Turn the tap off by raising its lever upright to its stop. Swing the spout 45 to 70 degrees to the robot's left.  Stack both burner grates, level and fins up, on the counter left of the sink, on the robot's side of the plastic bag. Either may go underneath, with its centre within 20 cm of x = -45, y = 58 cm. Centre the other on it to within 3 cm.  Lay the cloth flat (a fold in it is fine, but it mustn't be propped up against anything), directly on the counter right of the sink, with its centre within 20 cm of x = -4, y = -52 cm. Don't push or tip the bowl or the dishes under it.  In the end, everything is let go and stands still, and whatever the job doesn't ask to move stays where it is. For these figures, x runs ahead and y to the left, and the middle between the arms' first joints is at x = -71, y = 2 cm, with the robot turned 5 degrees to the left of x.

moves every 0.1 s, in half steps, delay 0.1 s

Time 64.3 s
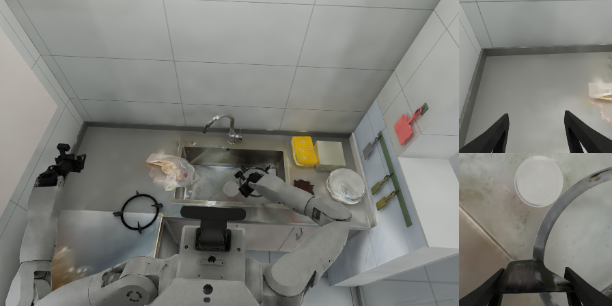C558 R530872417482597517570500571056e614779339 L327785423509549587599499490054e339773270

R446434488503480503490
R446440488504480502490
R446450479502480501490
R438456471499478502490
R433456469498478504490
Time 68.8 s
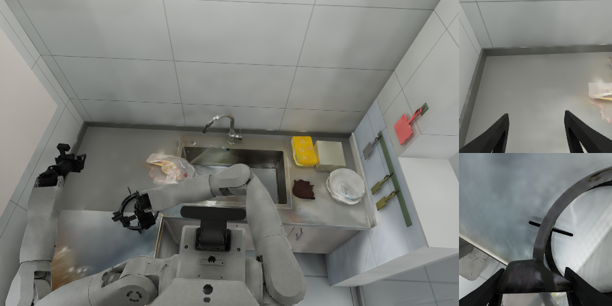C558 R402841357479597487450501587056e517757372 L327785423509549587599499490054e339773270

R491498496494502504531
R500500491494502499527
R510510489494502495508
R511516485494500495500
R511516485494500495500
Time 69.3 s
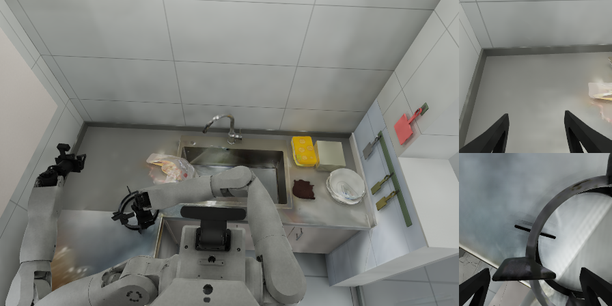C558 R399839360474596489450496587085e518761372 L327785423509549587599499490054e339773270

R506510487495500497500
R505490494
R504468495
R503438499e510488507
R501414503e511478510
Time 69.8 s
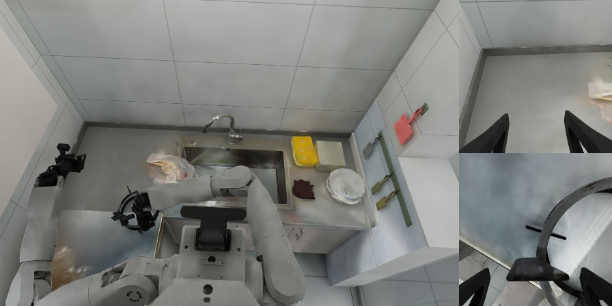C558 R400837357477596486450501587085e518760372 L327785423509549587599499490054e339773270

R499416506
R505432504
R505464504
R503486503
hold
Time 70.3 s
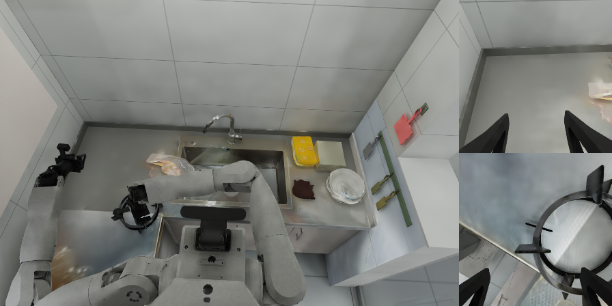C558 R399819358475596487450499587085e520753374 L327785423509549587599499490054e339773270

R503504497
R503502499
hold
hold
hold
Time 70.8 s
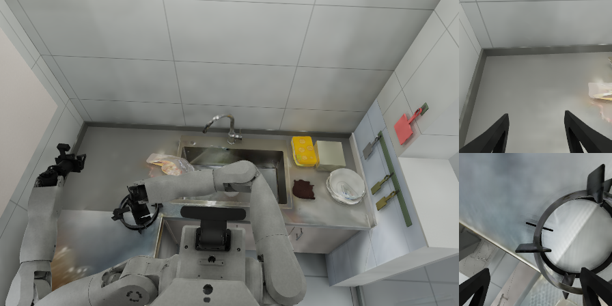C558 R399820358475596487450499587085e520753374 L327785423509549587599499490054e339773270

hold
hold
hold
hold
hold
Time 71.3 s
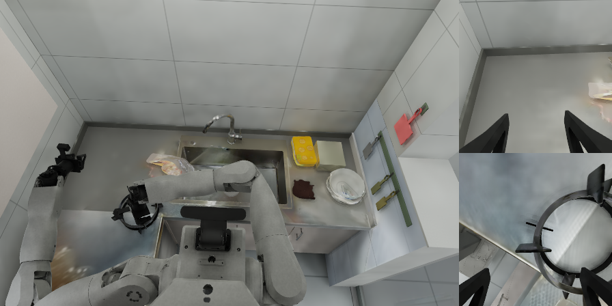C558 R399820358475596487450499587085e520753374 L327785423509549587599499490054e339773270

hold
hold
hold
hold
hold
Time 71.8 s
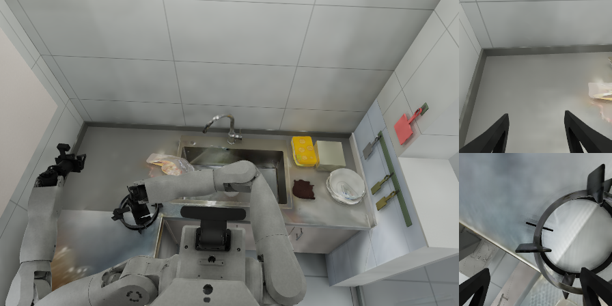C558 R399820358475596487450499587085e520753374 L327785423509549587599499490054e339773270

done
